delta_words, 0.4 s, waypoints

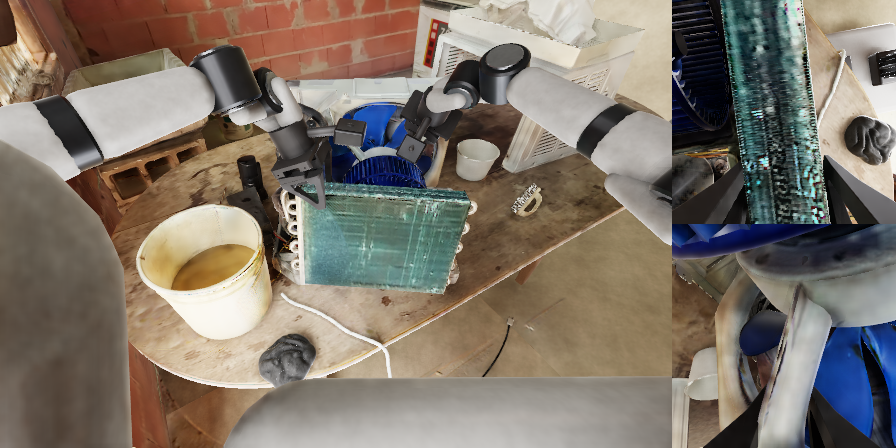R 170 377 629, -3 87 49, -86 -28 43, 22. L -31 361 428, 37 92 -13, -19 -6 -98, 45. Base. Camera 612, -2 71 70, 100 2 0

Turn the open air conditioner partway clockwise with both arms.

R right 23 down 8 near 6 tipnear 2 cw 1 tipright 2 close 22 L left 20 up 18 away 22 tipaway 4 ccw 3 tipleft 1 close 45 B498517481
